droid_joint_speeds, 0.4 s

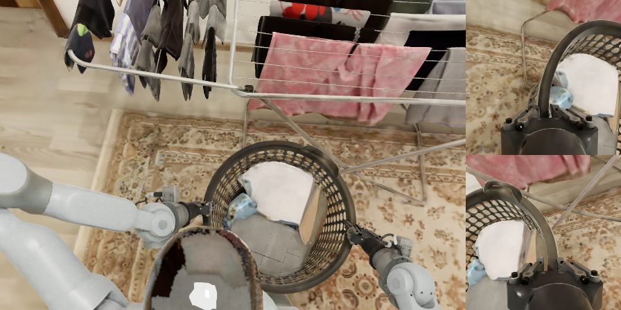R joints -140 38 94 133 99 -36 7, 339 -368 440, 68 24 -69, -3 -94 -35, 19. L joints 115 48 -63 -138 -154 -20 -28, 371 50 426, 46 -39 -80, -8 -91 40, 17. Camera 0 -25 1531, 44 2 -90, 7 -100 2

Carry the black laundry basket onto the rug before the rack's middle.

[-0.38, 0.24, 0.40, -0.38, -0.23, -0.06, -0.73, 1.00, 0.47, 0.51, -0.76, 0.13, -0.24, -0.27, -0.44, 1.00]
